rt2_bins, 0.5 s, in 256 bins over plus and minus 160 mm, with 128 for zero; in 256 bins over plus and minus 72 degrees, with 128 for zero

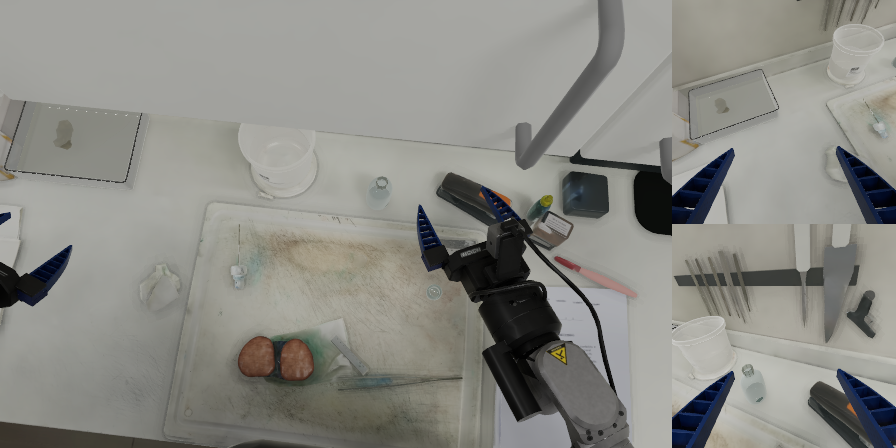R 473 -167 158, 87 44 -21, 43 -90 -10, 102. L 336 426 213, 75 -28 -60, -35 -94 0, 102. Camera 161 -22 986, 30 3 -95, 12 -99 0

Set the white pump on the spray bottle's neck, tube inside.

0 127 186 102 117 129 135 0 128 128 128 128 128 128 0
